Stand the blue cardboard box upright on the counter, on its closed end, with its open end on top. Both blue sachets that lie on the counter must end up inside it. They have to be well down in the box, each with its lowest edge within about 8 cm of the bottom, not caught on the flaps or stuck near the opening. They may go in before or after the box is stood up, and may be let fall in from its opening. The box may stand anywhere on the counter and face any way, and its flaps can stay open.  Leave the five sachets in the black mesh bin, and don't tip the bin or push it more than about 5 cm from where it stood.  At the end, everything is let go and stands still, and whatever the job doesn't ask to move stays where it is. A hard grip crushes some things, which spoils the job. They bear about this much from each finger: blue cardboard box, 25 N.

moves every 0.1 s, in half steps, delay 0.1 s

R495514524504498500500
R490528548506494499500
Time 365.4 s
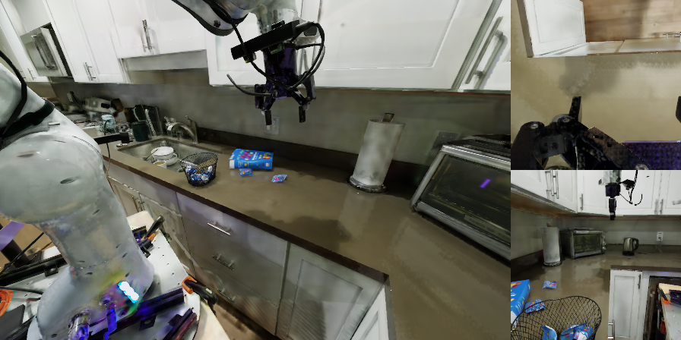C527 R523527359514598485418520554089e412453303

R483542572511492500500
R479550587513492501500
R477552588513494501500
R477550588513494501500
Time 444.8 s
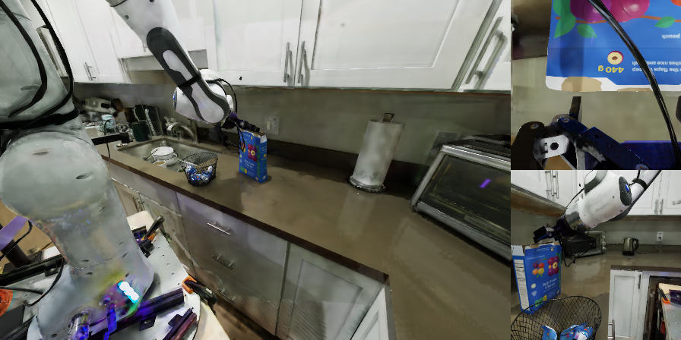C527 R502548449573540555440500580089e426453329

R504500498
R504500498
R504500498
hold
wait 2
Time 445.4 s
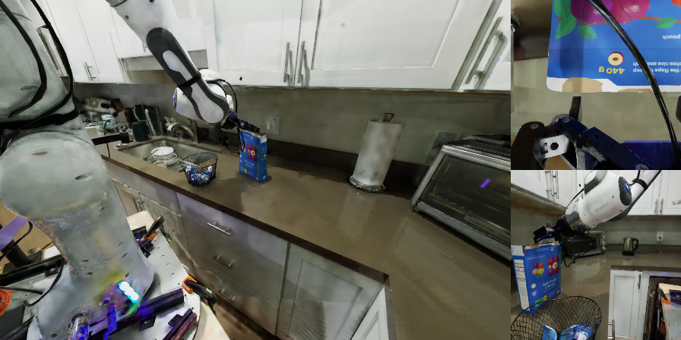C527 R503549449573541555440499580089e426453329

hold
R493484494
R487468490
R470448476
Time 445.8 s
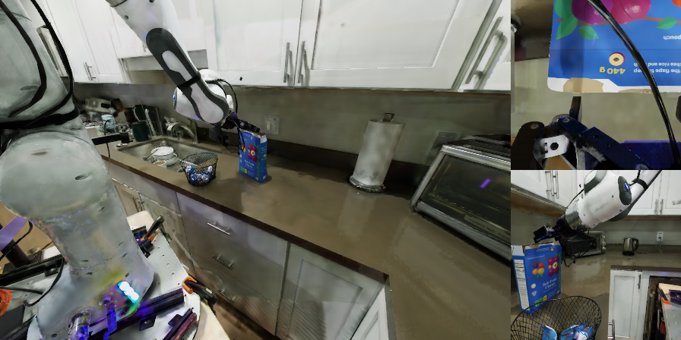C527 R503548449573541554441500581089e425453328

R452430464
R431424445499500503500
R416422431
R425436436499500503500
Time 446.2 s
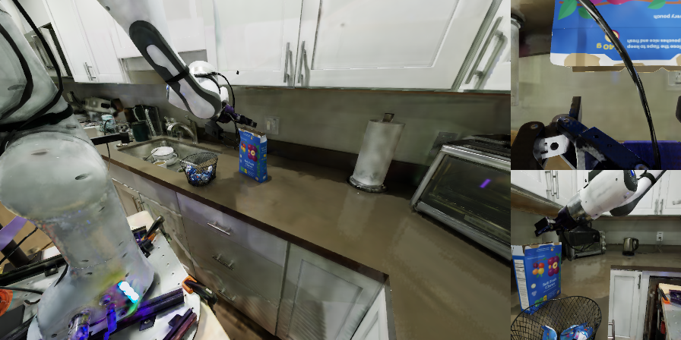C527 R498541446574542553442500581089e420452323

R440452445
R456468458
R467482468
R470486476
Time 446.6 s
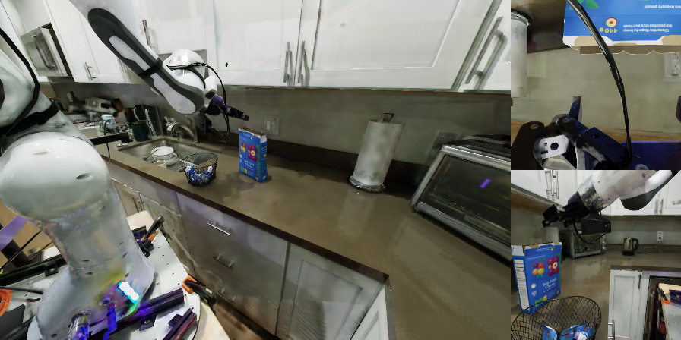C527 R491534440575542552443500582089e410452313

R471488482500498504500
R471486484
R475488487
R478490490
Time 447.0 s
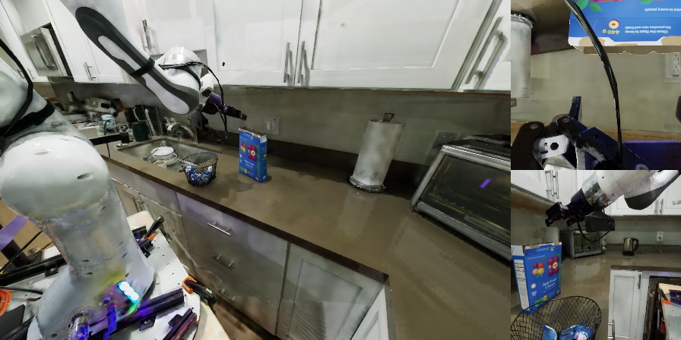C527 R489533437575543550444501583089e408453311

R482492493
R482494494
R483494496
R488494497
